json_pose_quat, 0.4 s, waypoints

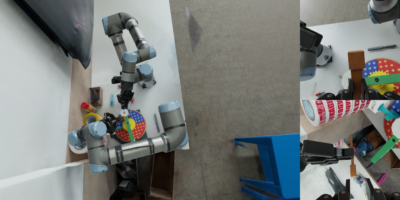R 269 -23 465, 48 68 -56, -65 -16 -75, 27. L 344 20 411, -62 -17 -77, 16 93 -34, 15. Camera 219 244 1429, -11 -24 -96, -91 42 0
{"right": {"position": [0.269, -0.023, 0.465], "rotation": [0.467, -0.761, 0.449, -0.039], "gripper": 0.027}, "left": {"position": [0.344, 0.020, 0.411], "rotation": [0.313, -0.131, -0.931, 0.138], "gripper": 0.015}}

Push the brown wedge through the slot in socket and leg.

{"right": {"position": [0.299, 0.029, 0.434], "rotation": [0.477, -0.763, 0.433, -0.040]}, "left": {"rotation": [0.312, -0.131, -0.931, 0.137], "gripper": 0.000}}
